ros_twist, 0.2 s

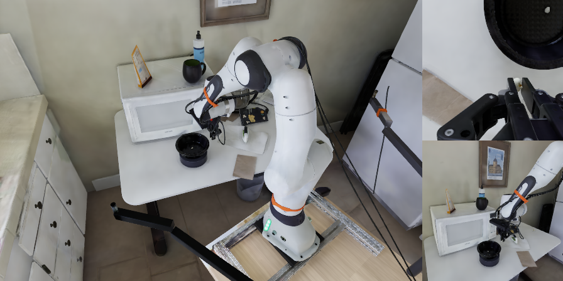R 536 -55 149, 3 -1 -100, 99 -13 3, 14. Camera -293 542 1059, 60 -42 -68, -58 -82 0

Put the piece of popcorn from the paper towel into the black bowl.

twist: {linear: {x: 0.056, y: 0.116, z: -0.001}, angular: {x: 0.00, y: 0.00, z: 0.00}}
gripper: {position: 0.014}
